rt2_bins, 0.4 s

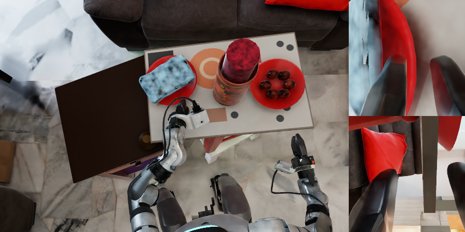R 219 -362 813, 100 -7 -1, 1 0 100, 38. L 403 -35 879, 68 -33 -66, -72 -10 -69, 19. Camera 145 0 1852, 23 1 -97, -24 -97 -6

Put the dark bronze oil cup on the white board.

0 128 128 128 128 128 128 136 108 161 131 92 146 136 136
